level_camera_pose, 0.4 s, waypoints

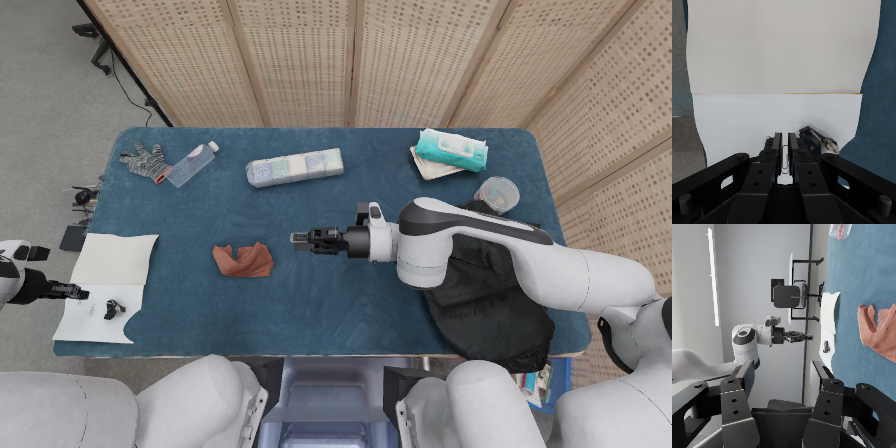R -80 655 212, -100 1 0, 1 100 1, 50. L -642 773 112, 17 99 0, 99 -17 0, 6. Camera 851, 0 93 36, 100 0 0
R480664303400501500501600501050 L340693278517599500599483500006

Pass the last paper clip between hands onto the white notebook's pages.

R480663304400500501500600500050 L329705273500600499600500499000
